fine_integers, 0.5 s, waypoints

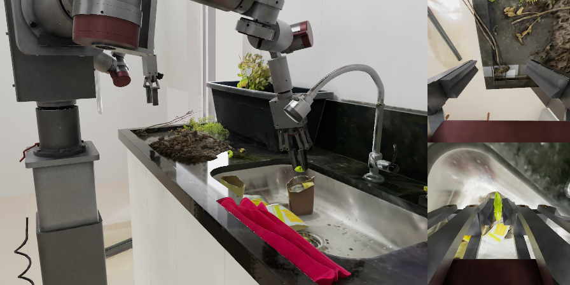R 565 -199 15, 25 -8 -97, 49 -85 20, 14. L 322 453 120, 3 -3 -100, -3 -100 3, 82. Camera -83 -1011 326, 41 88 -24, 91 -42 0
56465,-19929,1545,28707,7966,3334,1363,32191,45282,11988,31080,-490,428,8219

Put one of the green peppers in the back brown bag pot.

56096,-20371,-1409,28722,8091,3316,827,32181,45277,11986,31081,-500,447,8219
